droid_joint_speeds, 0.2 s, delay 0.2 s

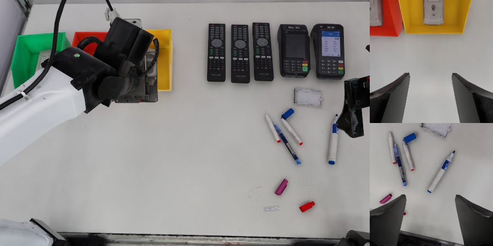R joints -7 65 60 -53 -13 -19, 259 -314 174, 54 15 -83, 26 -96 0, 74. L joints -32 91 71 -40 -20 -27, 336 145 140, 59 3 -81, 2 -100 -2, 63. Camera 1 3 703, 42 4 -91, 2 -100 -4

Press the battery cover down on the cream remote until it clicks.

[0.00, 0.00, 0.00, 0.00, 0.00, 0.00, 0.14, 0.00, 0.01, 0.01, 0.00, 0.00, 0.01, 0.26]
